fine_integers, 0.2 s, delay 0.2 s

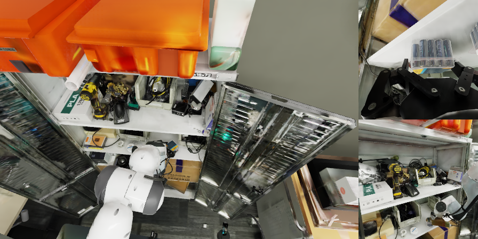R 739 -85 35, 55 -45 -71, 63 78 0, 87. Camera 153 -236 1122, 61 10 -79, 17 -99 0
73871,-8461,3475,7958,22432,-3287,8741

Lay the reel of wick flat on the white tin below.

73233,-8122,4396,7962,22460,-3256,8776
